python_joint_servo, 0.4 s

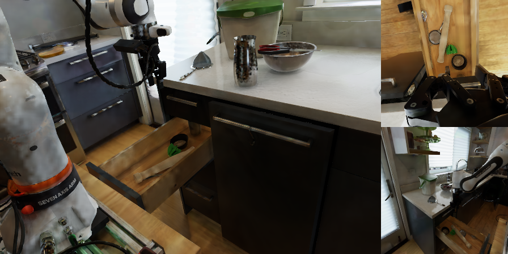R joints -6 2 23 -135 -1 136 24, 476 148 30, -2 -1 -100, 11 99 -1, 54. Camera -87 -564 360, 61 61 -51, 65 -75 -13
arm.servo_j([-0.105, 0.029, 0.406, -2.353, -0.024, 2.370, 0.423])
arm.gripper.move(0.054)

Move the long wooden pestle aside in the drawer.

arm.servo_j([-0.104, -0.001, 0.414, -2.535, -0.010, 2.553, 0.509])
